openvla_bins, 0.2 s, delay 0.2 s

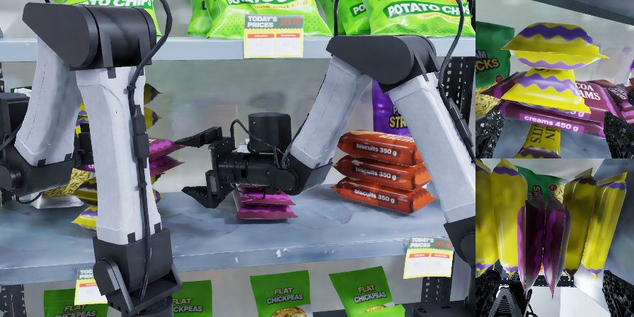R -101 14 991, -90 -3 44, 11 95 29, 94. L -281 -37 923, 31 -24 92, 94 -4 -33, 93. Camera 396, 0 -97 -24

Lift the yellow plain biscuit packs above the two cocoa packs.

128 128 128 124 127 130 255 126 125 129 131 130 135 255
